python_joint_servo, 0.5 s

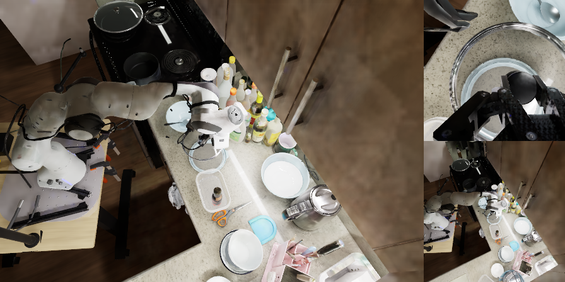R joints -2 40 1 -73 14 93 34, 645 46 92, -34 26 -90, 61 79 0, 34. Camera 620 -546 1185, 5 46 -88, 100 -9 2
arm.servo_j([-0.042, 0.694, 0.015, -1.282, 0.249, 1.623, 0.588])
arm.gripper.move(0.034)

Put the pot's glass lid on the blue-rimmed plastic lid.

arm.servo_j([-0.054, 0.752, 0.010, -1.216, 0.255, 1.623, 0.599])
arm.gripper.move(0.000)
